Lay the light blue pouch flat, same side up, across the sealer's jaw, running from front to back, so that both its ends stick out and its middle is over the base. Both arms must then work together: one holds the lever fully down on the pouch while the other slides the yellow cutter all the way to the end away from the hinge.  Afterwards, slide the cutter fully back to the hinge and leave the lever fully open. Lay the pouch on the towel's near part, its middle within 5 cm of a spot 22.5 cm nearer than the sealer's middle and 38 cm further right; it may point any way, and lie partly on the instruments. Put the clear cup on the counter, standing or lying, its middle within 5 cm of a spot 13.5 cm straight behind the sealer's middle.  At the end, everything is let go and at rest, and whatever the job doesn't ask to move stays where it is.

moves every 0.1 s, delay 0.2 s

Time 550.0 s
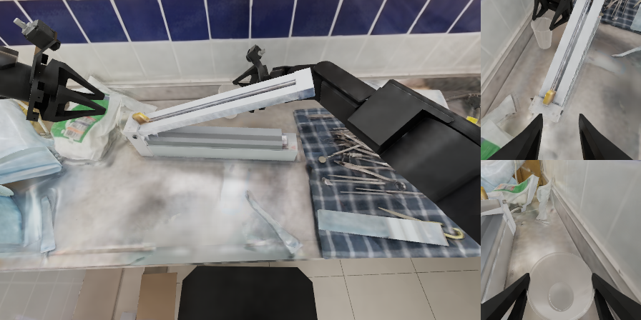C560 R491602363409534523525502597067e579565296 L434574324568568527536500407039e369514249

R496500505
R494501503
R493502503
R495500503
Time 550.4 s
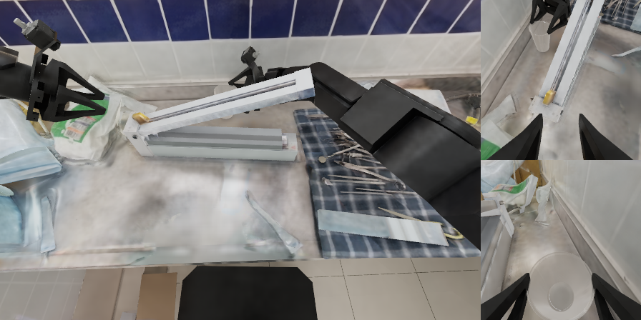C560 R488604364409534523525501597067e576565296 L434574324568568527536500407039e369514249

R499499504
R502499504
R502500503
R502499502
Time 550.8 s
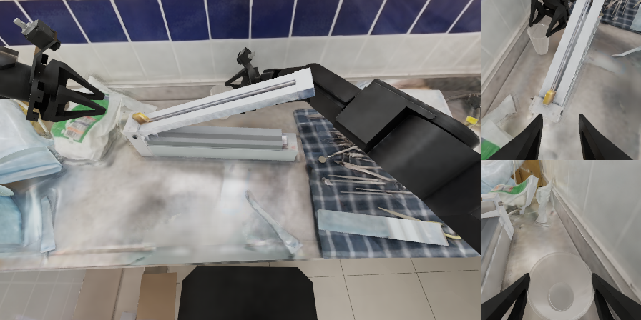C560 R486604364409534523525501597067e574565297 L434574324568568527536500407039e369514249

R502499502
R501499502
R501499502
R501499501
hold
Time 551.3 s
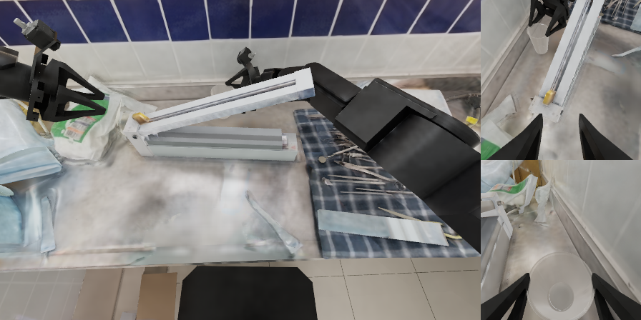C560 R486604365409534524525501597067e574565297 L434574324568568527536500407039e369514249

hold
R500499500500500501522
R500499500500500501522
R501500500500500500514
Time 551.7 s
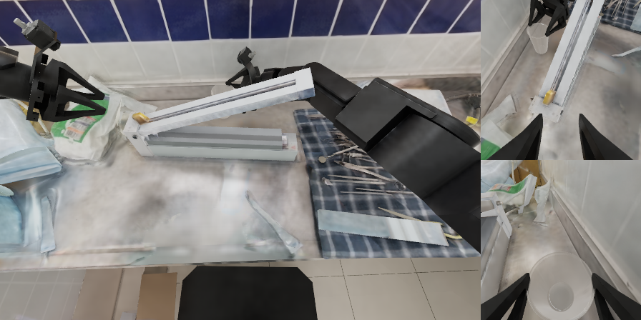C560 R486604365409534524526501597067e574564297 L434574324568568527536500407039e369514249

hold
hold
hold
hold
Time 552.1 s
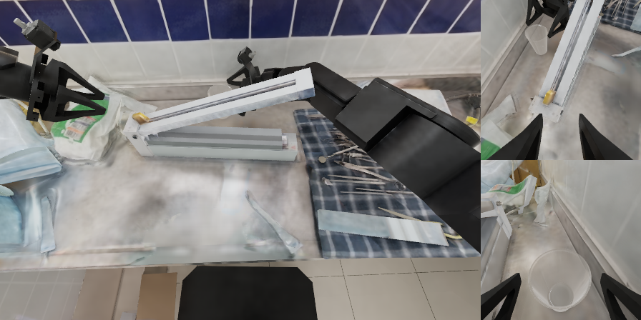C560 R486604365409534524526501597087e575564297 L434574324568568527536500407039e369514249

R509499498
R518498496
R530495493
R539498493
R537498493
R520497495
R513494495
